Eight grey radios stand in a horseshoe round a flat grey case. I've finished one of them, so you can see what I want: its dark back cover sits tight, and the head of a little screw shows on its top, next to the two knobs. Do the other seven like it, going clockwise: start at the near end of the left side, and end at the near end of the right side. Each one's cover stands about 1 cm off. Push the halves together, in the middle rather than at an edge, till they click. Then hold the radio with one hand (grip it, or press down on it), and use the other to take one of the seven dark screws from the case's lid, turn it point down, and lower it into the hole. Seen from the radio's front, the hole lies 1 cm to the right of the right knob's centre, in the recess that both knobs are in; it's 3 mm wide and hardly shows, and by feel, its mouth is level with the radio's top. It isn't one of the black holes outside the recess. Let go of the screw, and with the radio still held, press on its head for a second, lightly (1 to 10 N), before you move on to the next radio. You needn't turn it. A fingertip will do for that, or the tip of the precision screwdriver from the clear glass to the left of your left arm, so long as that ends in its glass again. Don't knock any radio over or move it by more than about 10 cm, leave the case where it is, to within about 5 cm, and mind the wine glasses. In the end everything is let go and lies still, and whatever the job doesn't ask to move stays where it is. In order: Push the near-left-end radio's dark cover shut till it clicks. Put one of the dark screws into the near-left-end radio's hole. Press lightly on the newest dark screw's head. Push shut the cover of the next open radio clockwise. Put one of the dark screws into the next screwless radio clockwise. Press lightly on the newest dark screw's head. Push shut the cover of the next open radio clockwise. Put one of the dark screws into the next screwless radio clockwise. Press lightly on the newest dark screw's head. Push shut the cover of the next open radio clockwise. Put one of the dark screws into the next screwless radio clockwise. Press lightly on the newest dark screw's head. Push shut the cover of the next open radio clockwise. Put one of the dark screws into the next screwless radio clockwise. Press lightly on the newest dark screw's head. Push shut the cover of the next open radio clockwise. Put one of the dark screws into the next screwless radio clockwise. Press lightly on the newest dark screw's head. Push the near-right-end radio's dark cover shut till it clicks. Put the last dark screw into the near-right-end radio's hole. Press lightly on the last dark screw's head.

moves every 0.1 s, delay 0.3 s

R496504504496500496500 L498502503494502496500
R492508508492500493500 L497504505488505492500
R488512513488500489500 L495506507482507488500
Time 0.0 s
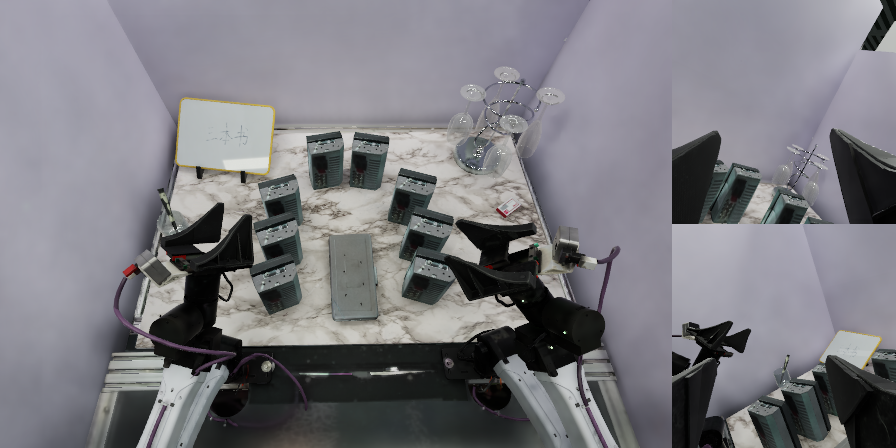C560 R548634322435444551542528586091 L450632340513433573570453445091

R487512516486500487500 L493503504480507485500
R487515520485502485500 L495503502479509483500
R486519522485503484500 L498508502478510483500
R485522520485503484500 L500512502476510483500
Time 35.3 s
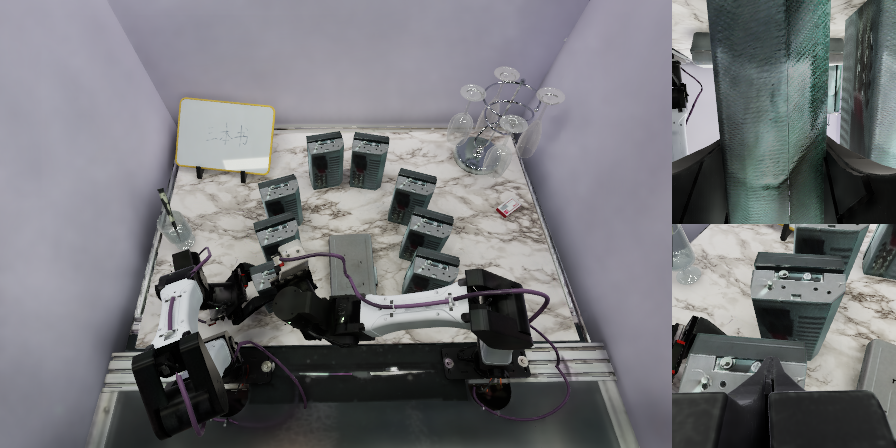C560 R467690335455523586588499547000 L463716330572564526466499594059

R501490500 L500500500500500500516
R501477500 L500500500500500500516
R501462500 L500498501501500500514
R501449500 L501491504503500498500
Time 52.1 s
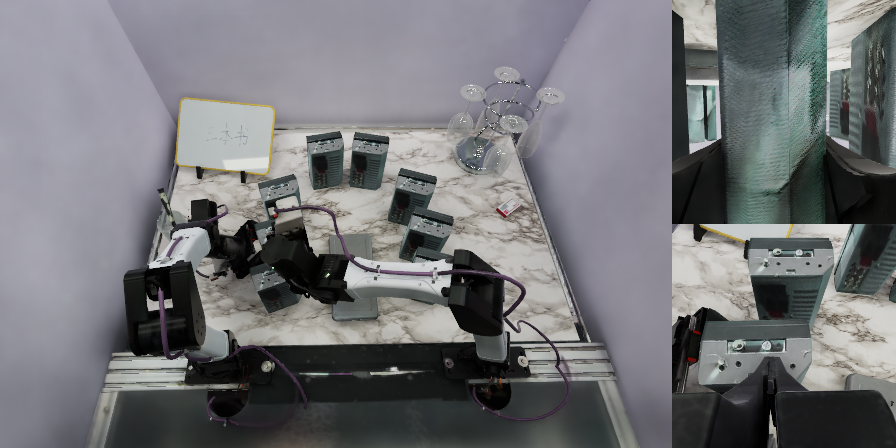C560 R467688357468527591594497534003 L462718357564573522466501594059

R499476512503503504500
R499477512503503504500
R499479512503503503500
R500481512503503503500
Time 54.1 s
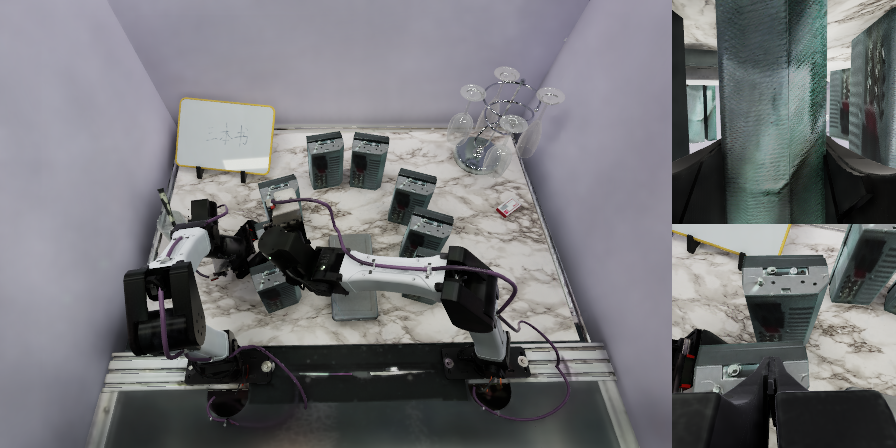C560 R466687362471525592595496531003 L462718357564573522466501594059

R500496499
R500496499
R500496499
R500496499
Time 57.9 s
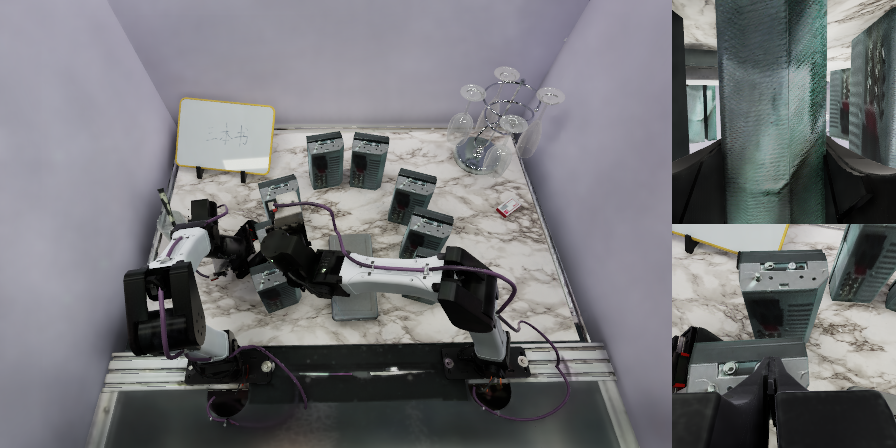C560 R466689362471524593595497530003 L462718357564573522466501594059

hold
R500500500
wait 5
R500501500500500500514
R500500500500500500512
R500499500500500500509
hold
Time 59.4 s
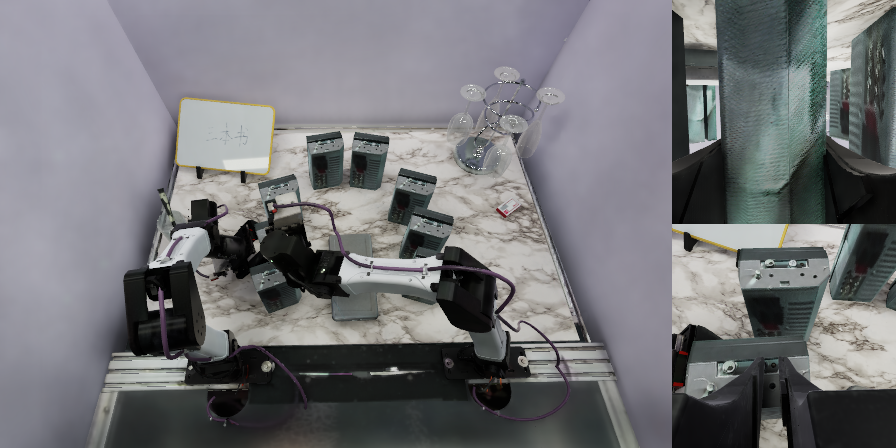C560 R466690362471525592595497531015 L462718357564573522466501594059

R498492501
R497492501
R497492501
R497492501
R498493501
R498496500
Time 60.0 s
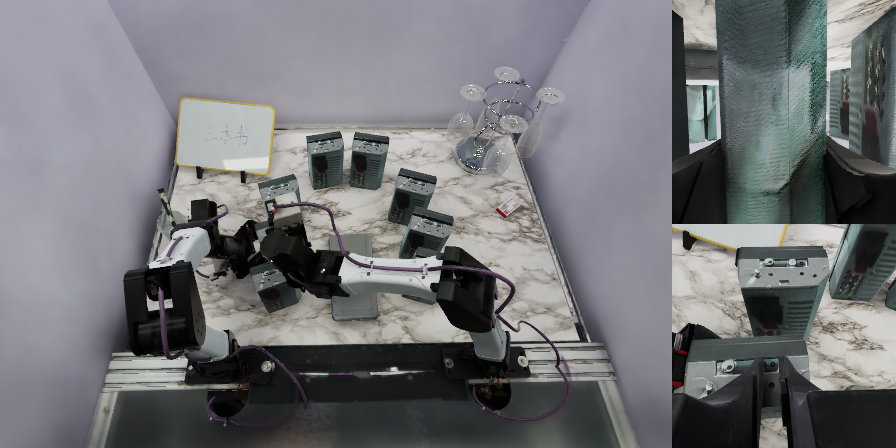C560 R466690362471525592595496531015 L462718357564573522466501594059

hold
hold
hold
hold
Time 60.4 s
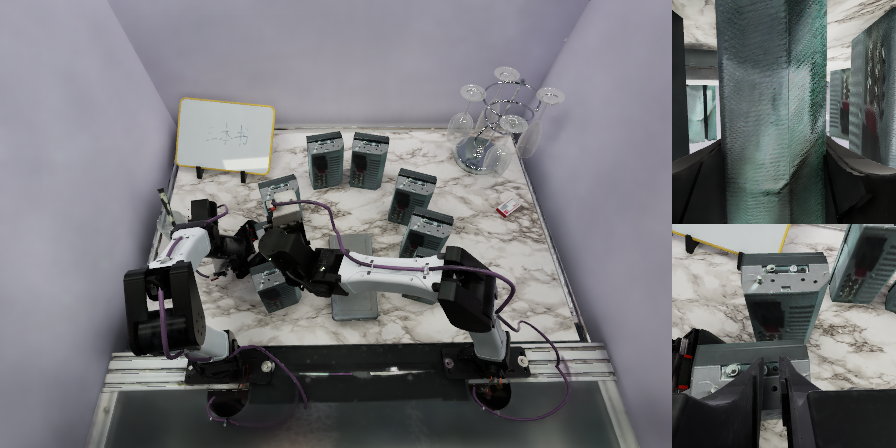C560 R466688362471525592595497531015 L462718357564573522466501594059

hold
R500500500500500500486
R500499500500500501486
R500499500500500501493
hold
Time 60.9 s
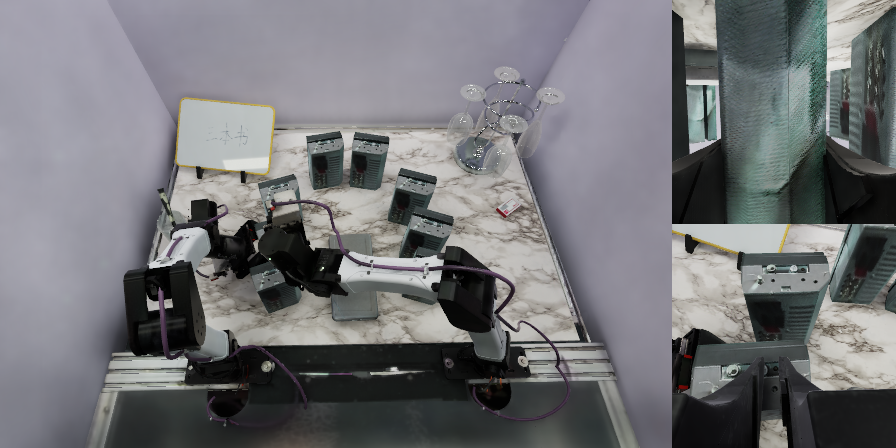C560 R466688362471525592595497531011 L462718357564573522466501594059

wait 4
R500502500
R500504500
R500506500
R500509500
R501511500
R502514499
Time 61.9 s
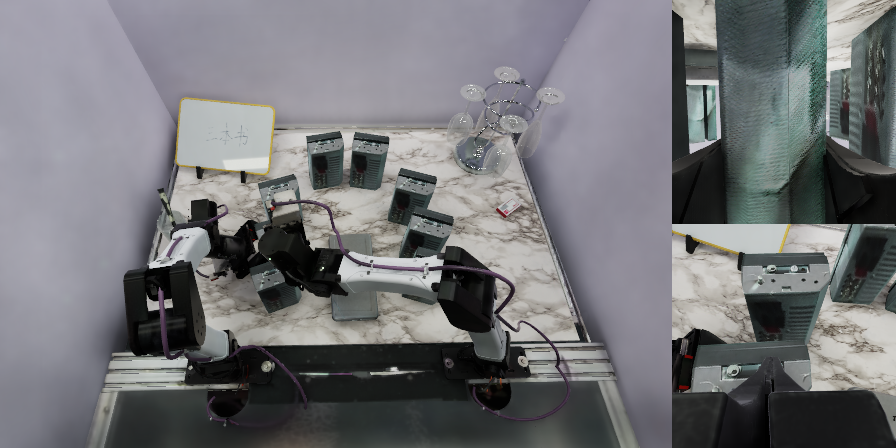C560 R465688362471525592595497531000 L462718357564573522466501594059

R503515499
R503514499
R502512499
R502511499
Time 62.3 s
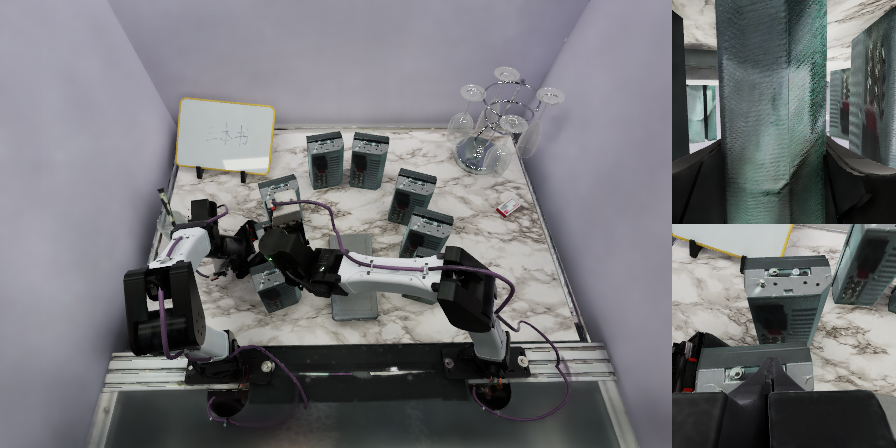C560 R465688362471524593595499531000 L462718357564573522466501594059

R502511499
R502511499
R502510499
R501508500
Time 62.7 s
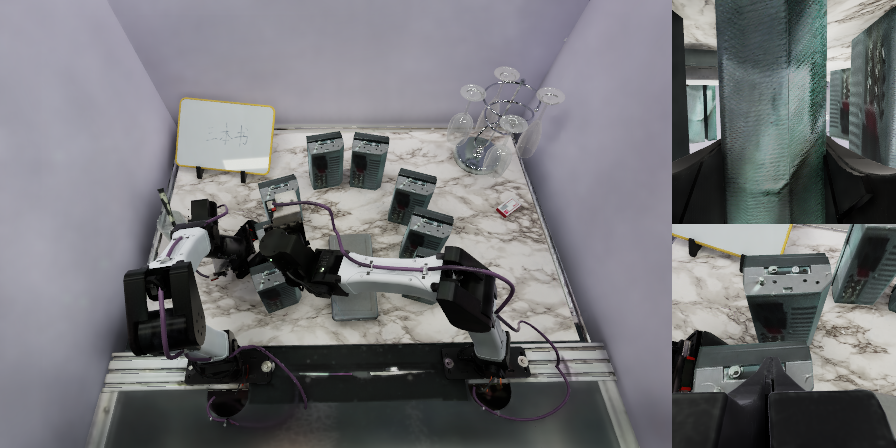C560 R465688362471524593595499531000 L462718357564573522466501594059

R501505500
R501505500
R501505500
R502505500
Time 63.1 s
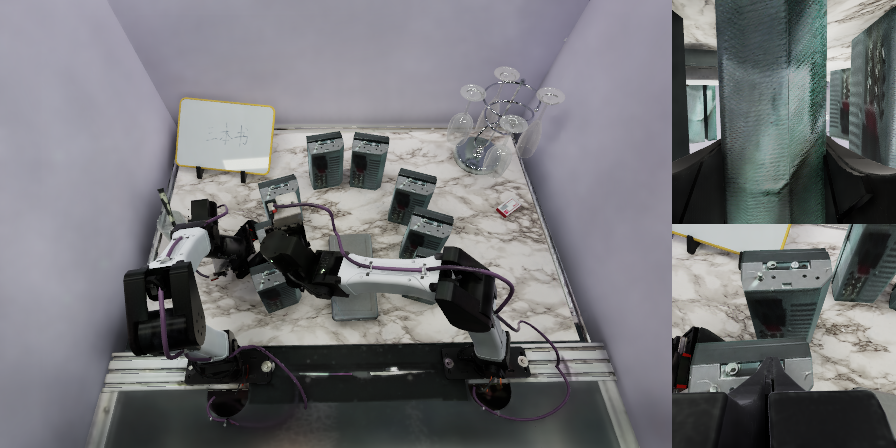C560 R465690362471524593595498531000 L462718357564573522466501594059

R501505500
R501505500
R502505500
R501505499
R501504499
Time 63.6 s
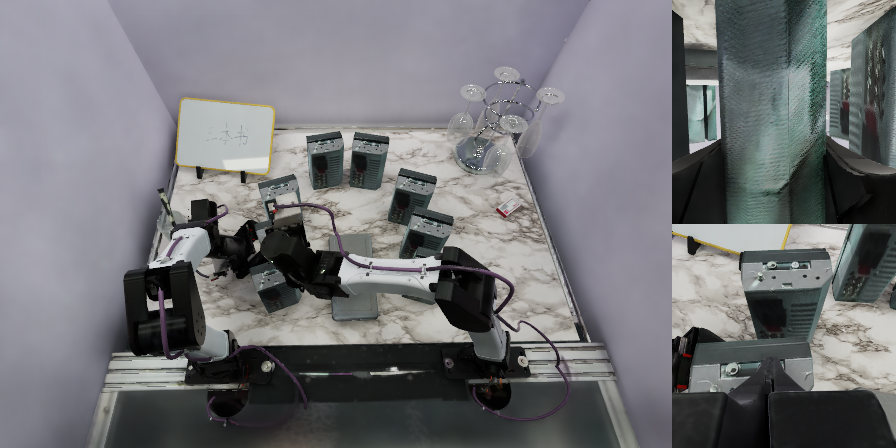C560 R465690362471523593595499531000 L462718357564573522466501594059

R501504499
R501504499
R501504500
R501504500
R501504500
R501504499
R501504499
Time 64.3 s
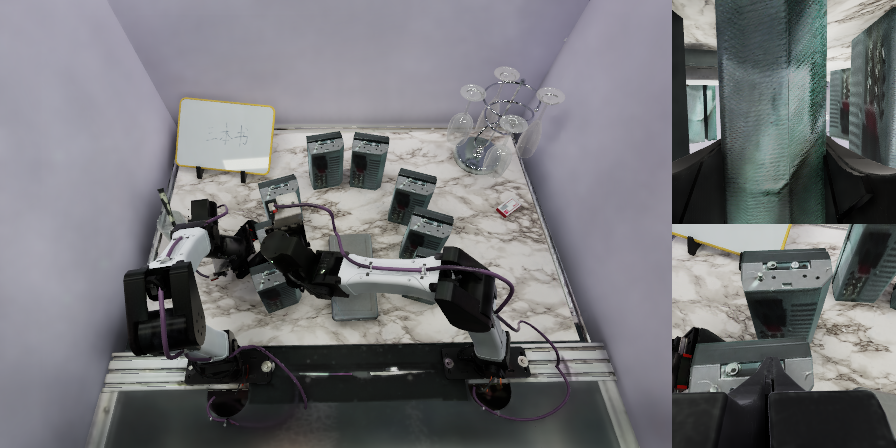C560 R465690362471523593595499530000 L462718357564573522466501594059

R501504500
R501504500
R501504500
R501504500
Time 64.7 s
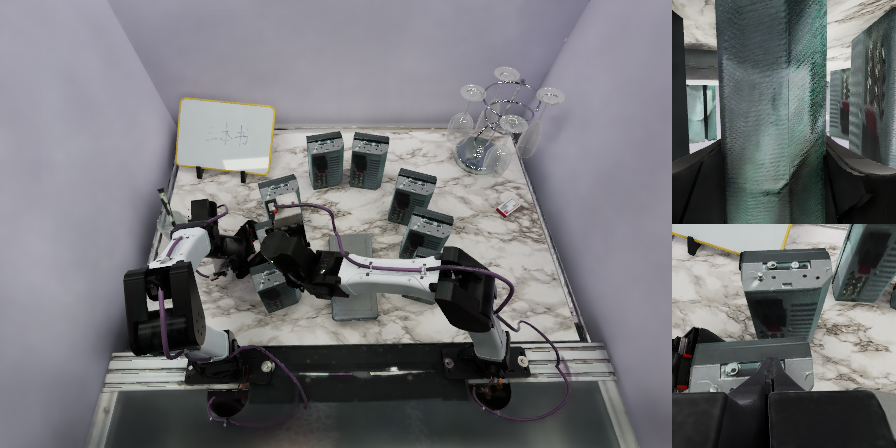C560 R465690362471523593595499530000 L462718357564573522466501594059

R501504499
R501491500 L501500500500500500518
R501478500 L501500500500500500518
R501462500 L500499500500500500515
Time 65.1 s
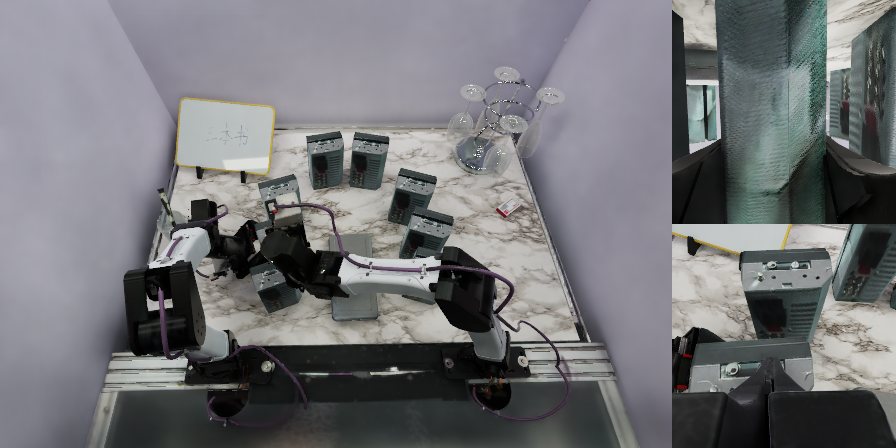C560 R465690362471523593595499530000 L462718357564573522466501594059

R501449500 L502494496498500497500
R499443501502500503500 L503493494497501496500
R498435503503500508500 L504486494497501496500
R500433504502499510500 L505478494497501496500
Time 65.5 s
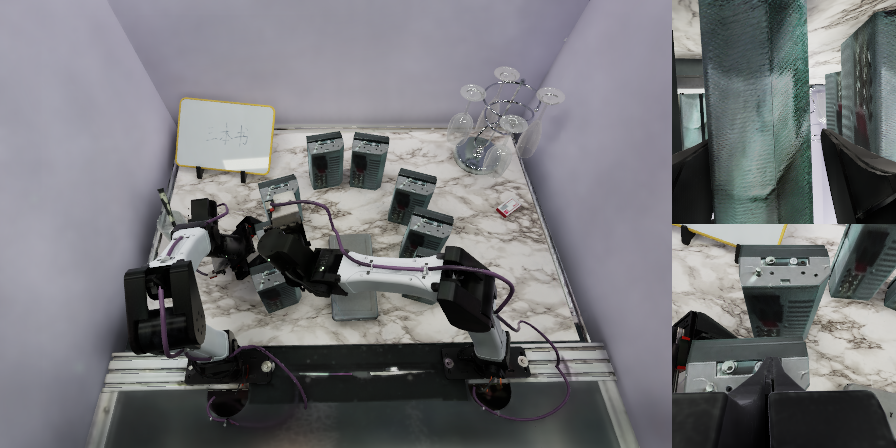C560 R466690362472528592595493531000 L461719359562575525466497594076

R504437505501499510500 L504465494497501496500
R507437508501499511500 L504453496499501497500
R509441510501499512517 L504442496500501497500
R510442510501500513517 L505439493499501497500
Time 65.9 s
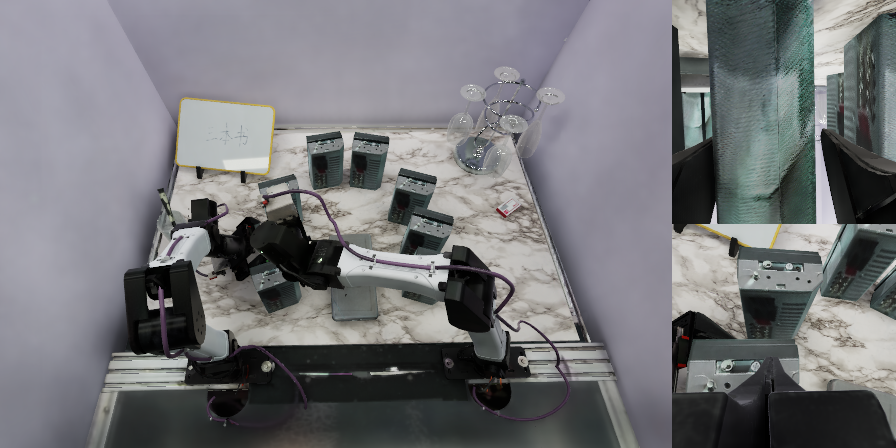C560 R467685361473533590593487533000 L461719358562575523466499594076

R507439507502500516515 L505450491497501496500
R505435507503500517500 L505451490496501496500
R505434507503500518500 L505451489496500496500
R504433508504500519500 L505450489496501496500
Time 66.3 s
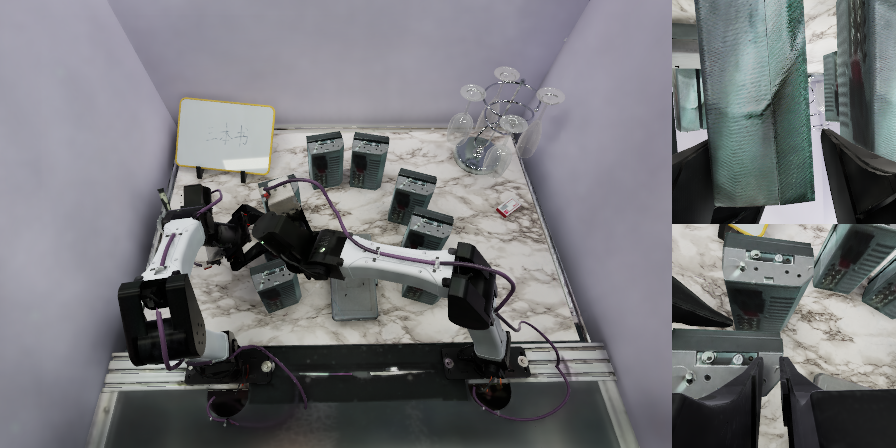C560 R470686363474541588592482535016 L461706360562575525466496594076

R506434509503501519500 L506447492505504498500
R507436510503501518500 L507448493511508499500
R508440510502501517500 L508452496517511501500
R508442511502501517500 L508454500521514502500
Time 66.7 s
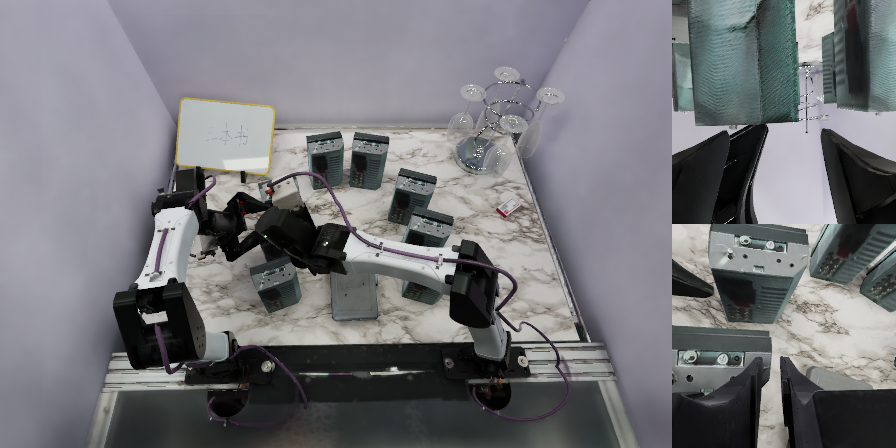C560 R473688364475546585591481537017 L460694361561575525467496594076

R507443511501500517500 L508459504523515502514
R506443510501500517500 L509463506524517503514
R505445509501500517500 L509467510525518503511
R504446509501500516500 L510470514526518503500
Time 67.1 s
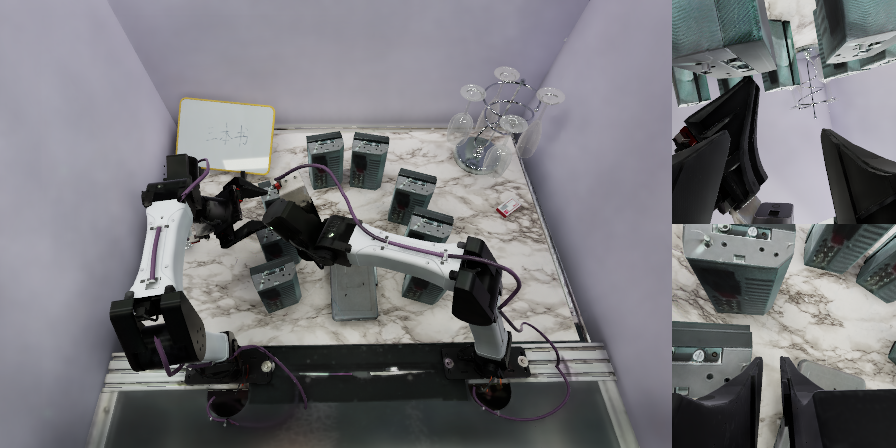C560 R477690365477553582591481538017 L460684365560573532474480594078

R503447509502501516500 L511472517527519503500
R502447509502501516500 L511473518528519503500
R501448509502501516500 L511473519529519503500
R501450509502501516500 L511473520530520504500
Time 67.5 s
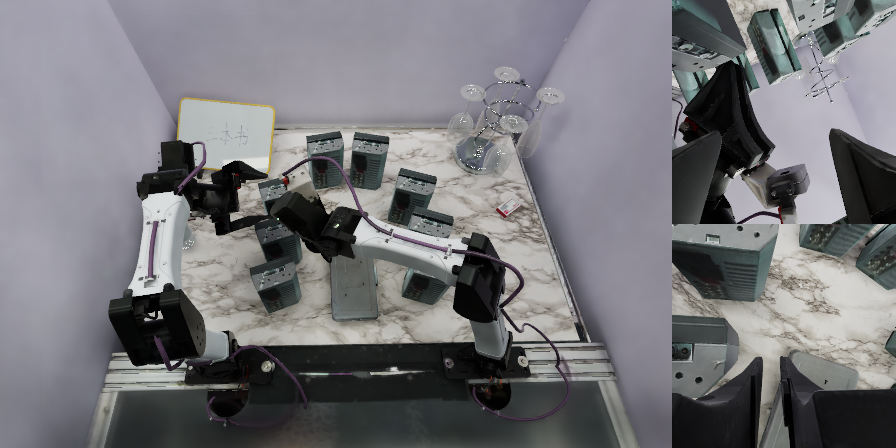C560 R482693366479560577590482539017 L460678370560570539487460591090

R500451509502501516500 L511474520530520504500
R499453509501501515500 L511474521531520504500
R499454508501501515500 L511475521531520504500
R498456508501501514500 L512476521532520504500
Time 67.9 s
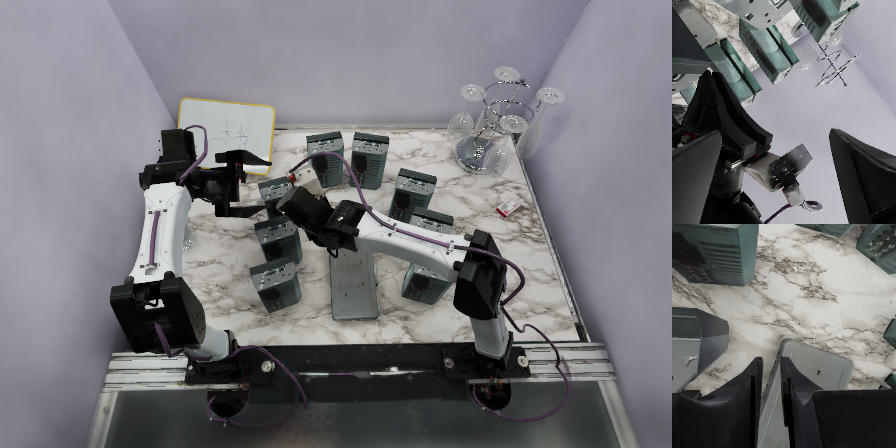C560 R486696367481567572590483540017 L460675377561565545503441581090

R498459508501501514500 L513475521532520505500
R497461508501501513500 L513475521533520505500
R496462509501501513500 L513475520533520505500
R496464509501501513500 L513476520533520505500
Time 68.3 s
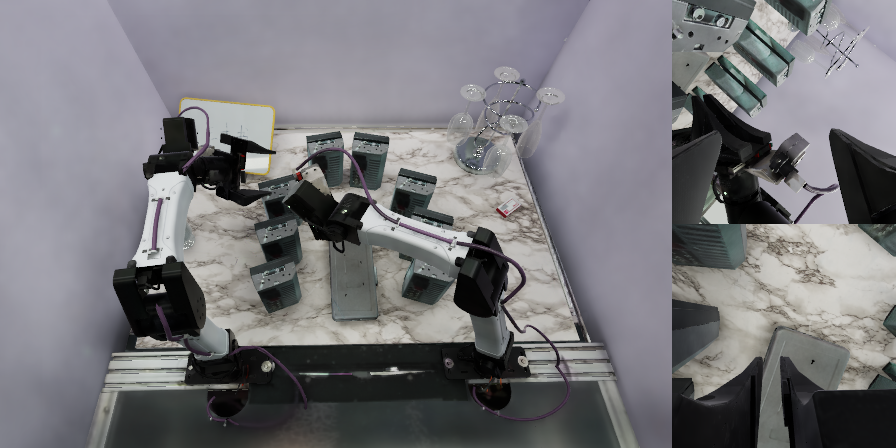C560 R490699366483574565590485541017 L461673386564558550517425564090

R495466509501501512500 L514478520533520505500
R496470509500501511500 L515478520533520505500
R495471508500501511500 L515479520533520505500
R494474509500501511500 L515479519534520505500
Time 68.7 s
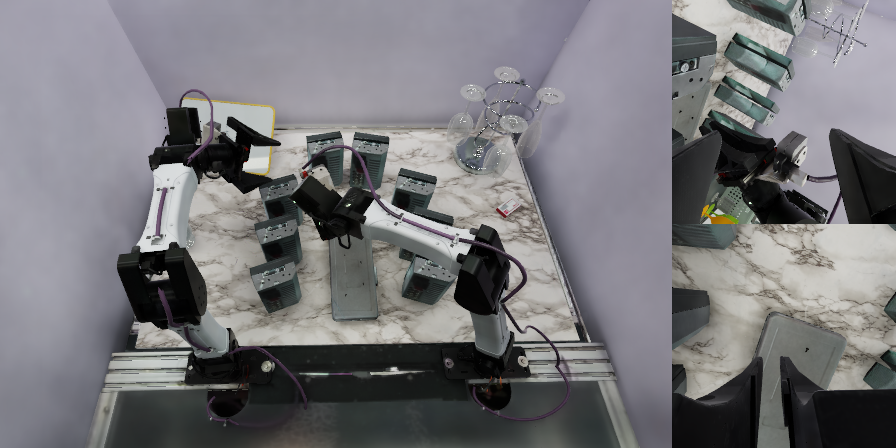C560 R493701365485580559590487541017 L463671394568550554530414541090

R495477508500501510500 L516479519534520505500
R495478508499501509500 L517480518534520505500
R495479508499501509500 L518480518535520506500
R495480508499501509500 L519481517535519506500
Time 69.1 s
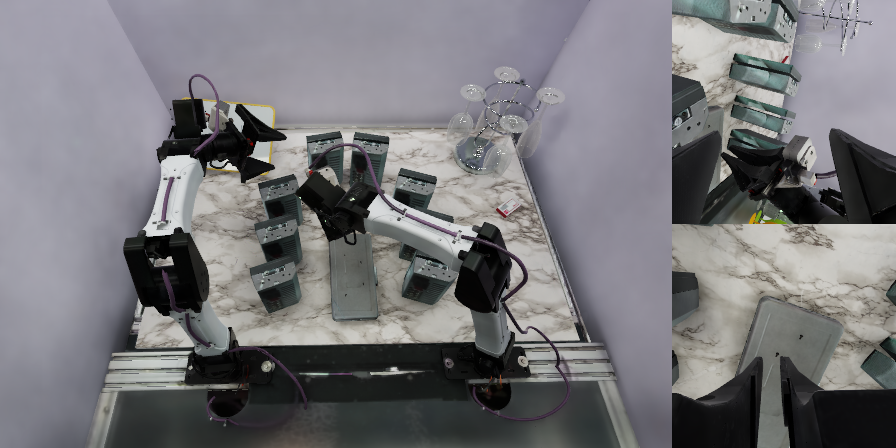C560 R497702364487585551590489542017 L465670402572542555540410515090

R495480508499501509500 L519483516535519506500
R494480508499501509500 L519483516535519505500
R494481507499501508500 L520484516535519505500
R494482507499501508500 L521485516535518505500
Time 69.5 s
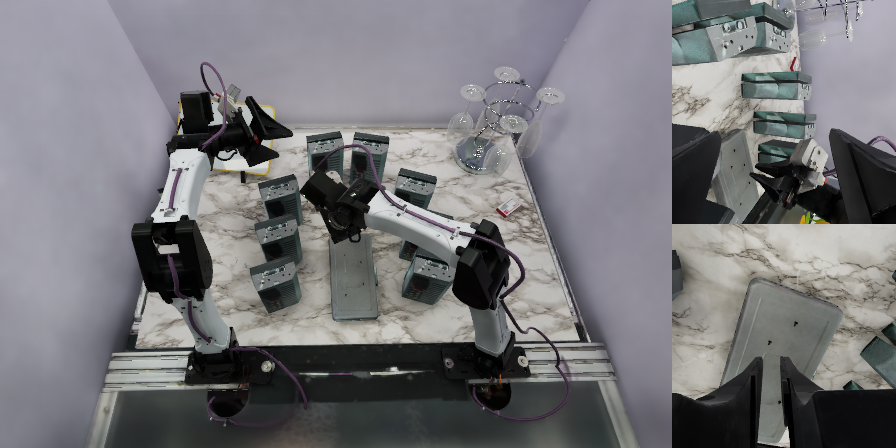C560 R501706362490590543590490542017 L469670409577533554546412487090

R494482507499501508500 L522486515535518505500
R495482507499501509500 L522486514535518505500
R495483508500501509500 L523486513535518505500
R495483508500501508500 L523487513535518505500
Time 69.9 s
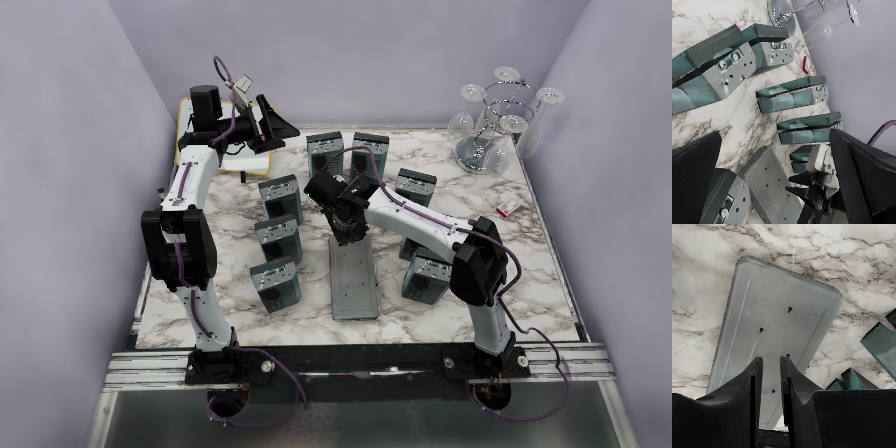C560 R504709359494594533590491542017 L473670415582525551548422460090

R495486506499500507500 L524488512535517506500
R496488505498500506500 L524489511535517506500
R496489505498500507500 L524491510534516506500
R496488506499500507500 L524493509533516506500
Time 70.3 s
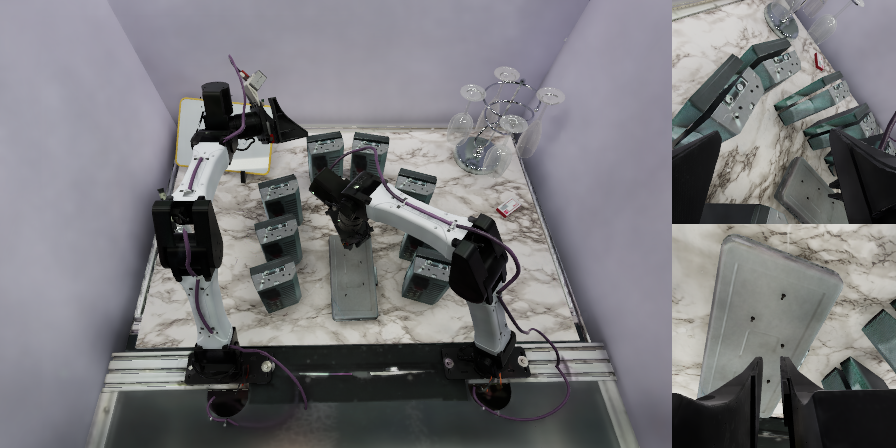C560 R508711357496597524591493541017 L478672421587517546546438436090

R496487507499500507500 L523496508532516507500
R496489506498500506500 L523499508531516508500
R497491506498500506500 L524504506530516508500
R498490508498500506500 L525510503528516508500
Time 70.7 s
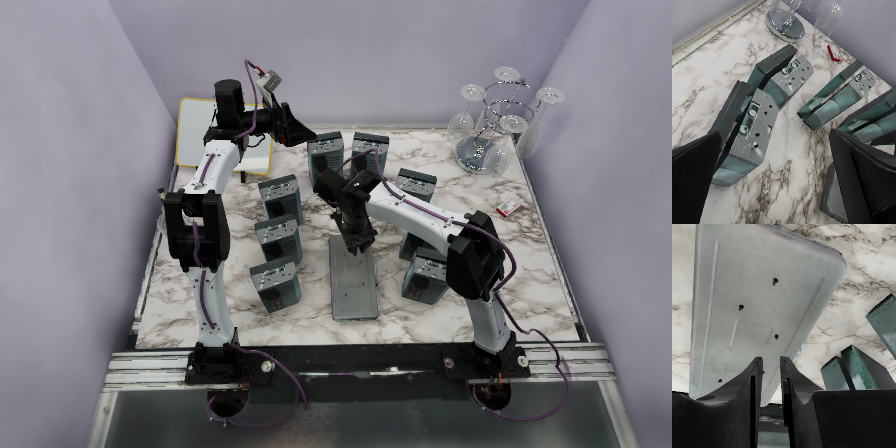C560 R511714355499599514591495540017 L484673425591512539541459418090

R494485511502499508500 L520508498520513505500
R494484512502499508500 L518510496518513504500
R492485513502499507500 L516507496517513504500
R491485513503499507500 L514503496516512503500
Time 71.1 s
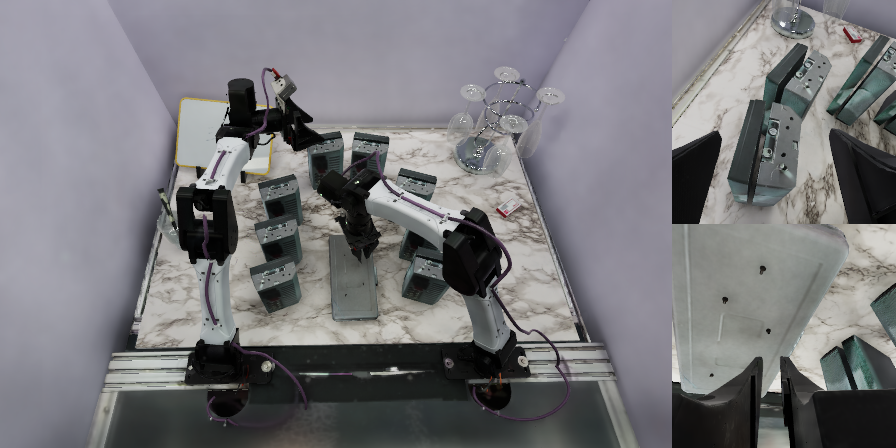C560 R514716353502600504592496538017 L490677429594511532533485407090

R489488515505498507500 L511502496511510502500
R487489514506498507500 L508501494505508501500
R486489515507497508500 L505499494502506500500
R485492514506497507500 L503499495500505499500
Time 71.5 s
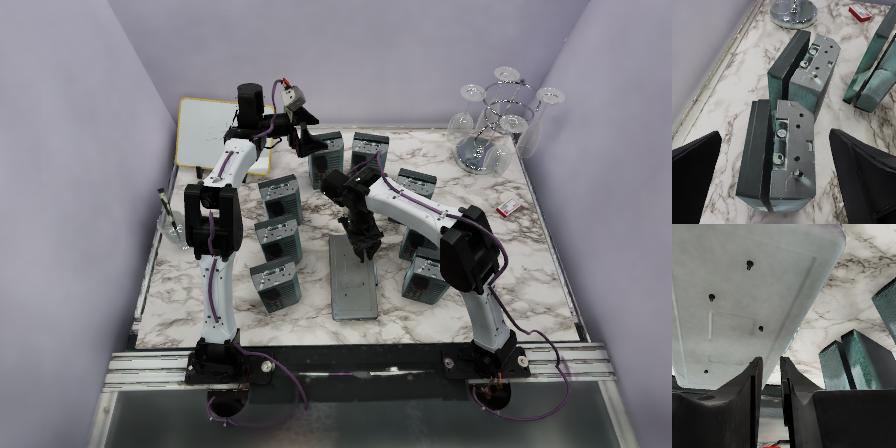C560 R516718352504600498593497537017 L493683430596511527527500404090

R485492514507497507500 L503499494499505499500
R485492514507497507500 L502500495499504499500
R485490515507497507500 L502500495499504499500
R484490515508497508500 L501500495499504499500
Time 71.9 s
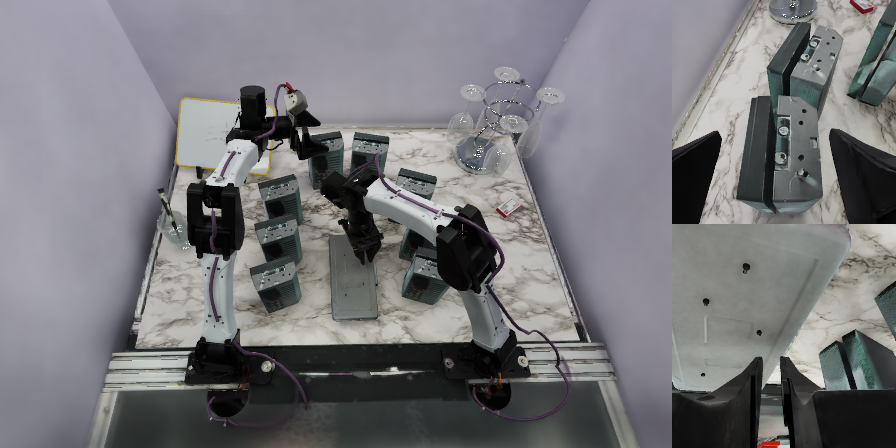C560 R516720351506600495593497537017 L494685430596512526525502403090

R484490514508497508500 L501499495499504499500
R483488515508497508500 L501499495499504499500
R483487515508497508500 L501498495499504499500
R483488515508497508500 L502497495499504499500
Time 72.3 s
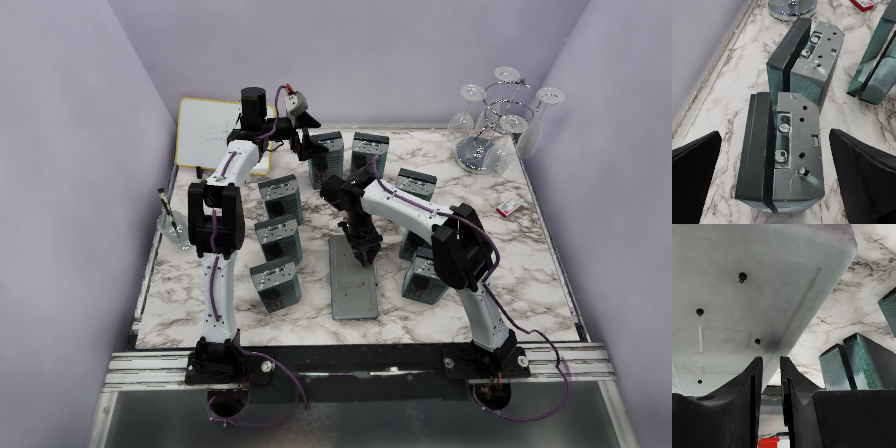C560 R516722351507600493593496537017 L494687430596512525525501403090

R483486515508497509500 L502496494499504499500
R483483516509497509500 L503494494500504499500
R483483516509497509500 L502494494500504499500
R483483516509497509500 L502494494500504499500
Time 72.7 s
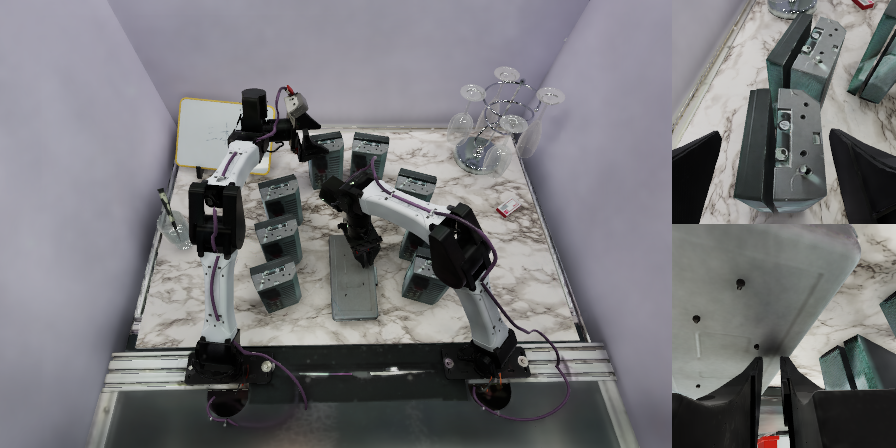C560 R517723351508599492593495537017 L494688430596513525525501403090

R484484515509497509500 L502494494500504499500
R489487511507498507500 L502494495500504499500
R493490507505499505500 L502494496500503499500
R496489505504500504500 L501495497
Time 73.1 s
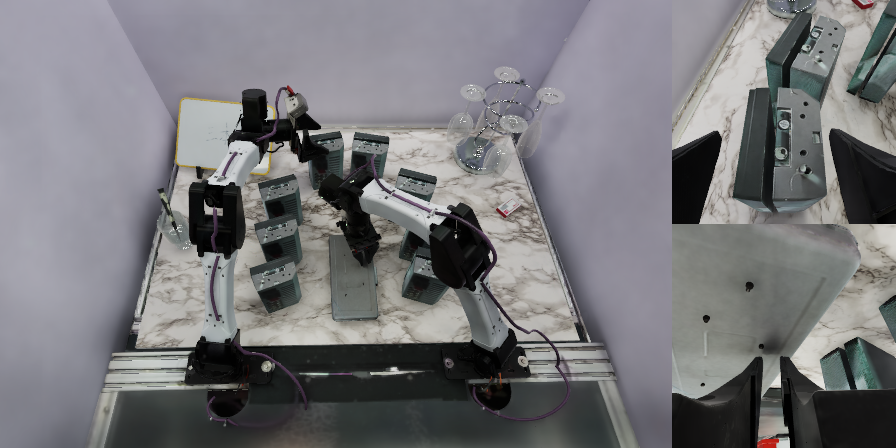C560 R515722352506600494592497538017 L494688430596513525525500403090

R497490504504500503500 L501499498
R498492502503500502500
R499496501
hold
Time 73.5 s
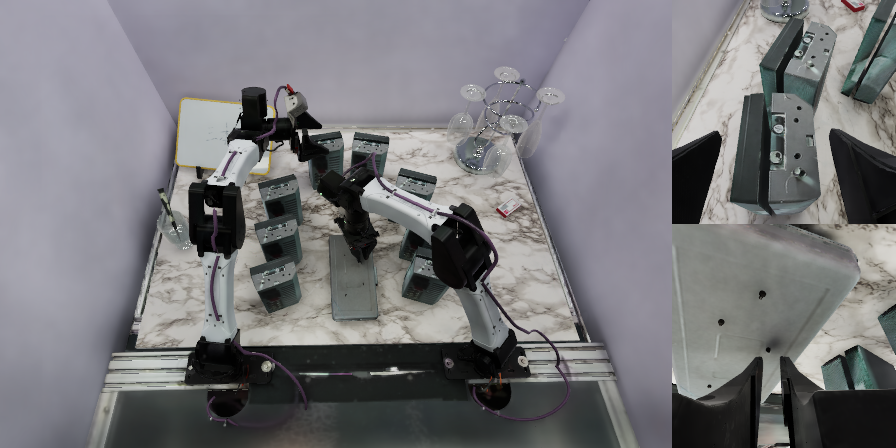C560 R513721354502600498592499539017 L495687429597512522522501402090

R502503499
R502504499
R502503499
R502503499
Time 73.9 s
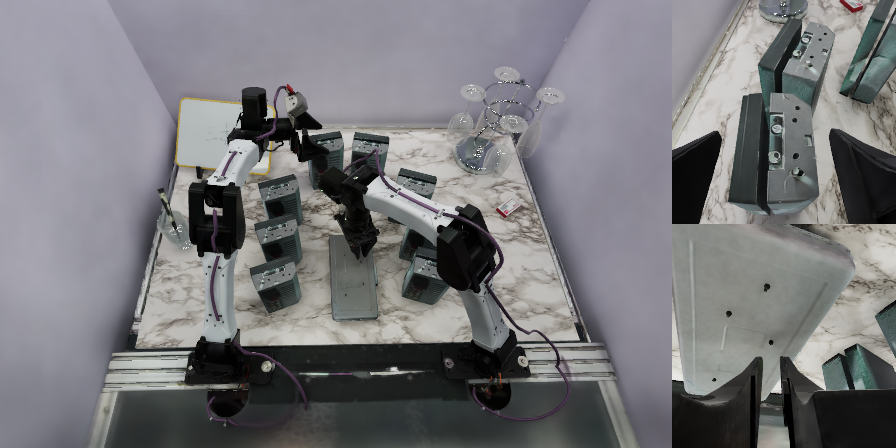C560 R513718355500600500592500539017 L495687429597512521522500402090

R501503499
R501503499
R501503499
R501503499
R501503499 L499503501501501500500
R501503499 L498505501502502500500
R501503499 L498509501
R501503499 L499512501501501500500
R501503499 L499514502
R501503499 L499516501
R501503499 L499517502
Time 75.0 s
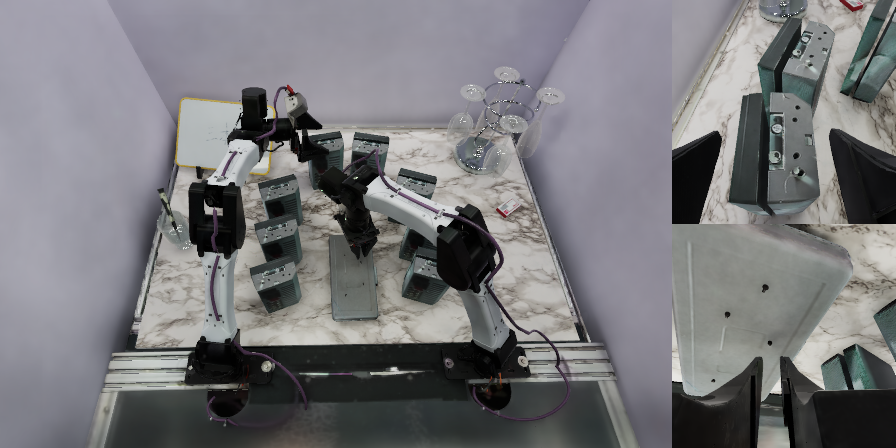C560 R513718355500600501592500539017 L495687429597512521521501402090

R501503499 L499518502
R501503499 L499520502
R501503499 L499522502
R500505498 L499525502502500499494
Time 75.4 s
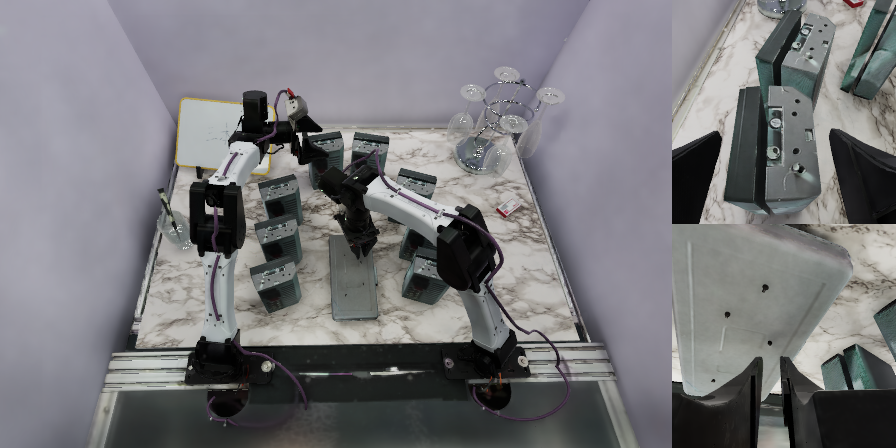C560 R513718355500600501592500539017 L495690429597512521521501402090

R499508498 L499527502502500499494
R499508498 L499522502502500499495
R498508499 L499519503
R498507500 L499516503
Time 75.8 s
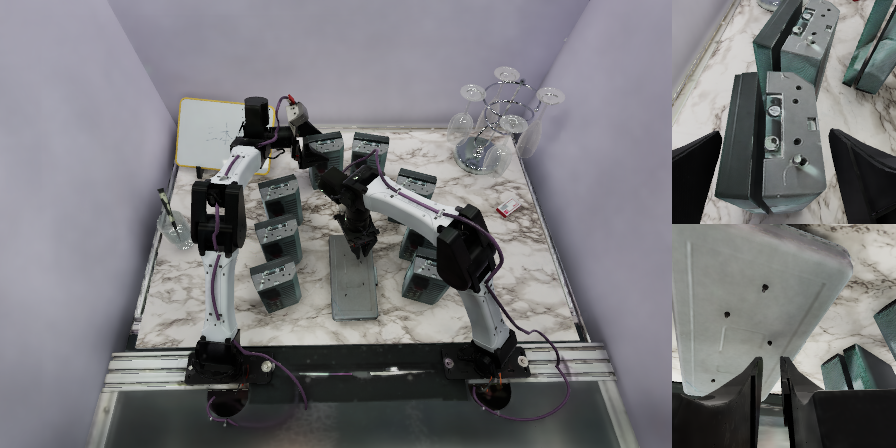C560 R513719355500600501592499539017 L495695428597512521521500402087

R498507500 L499515502
R498506500 L499516501
R498506500 L499517500
R498505500 L499516500
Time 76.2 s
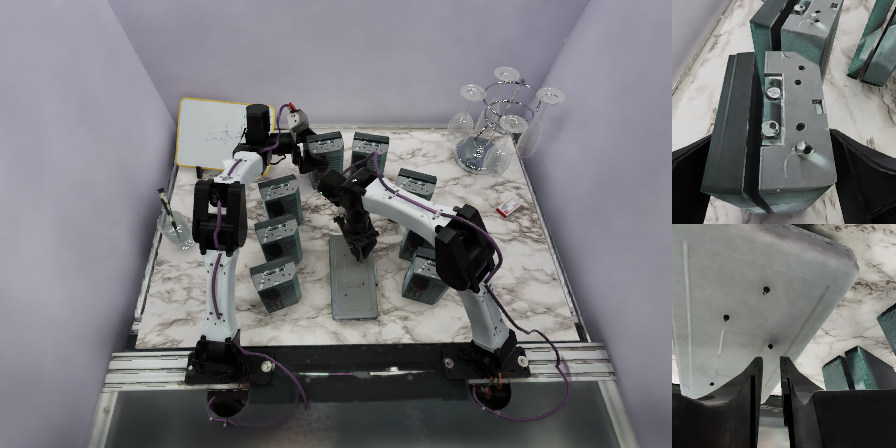C560 R513720354501600500592499540017 L495700429597511521521502402085

R499505500 L499513500
R499504500 L499512500499500500500
R499504500 L499513500498500500500
R499503500 L499511500
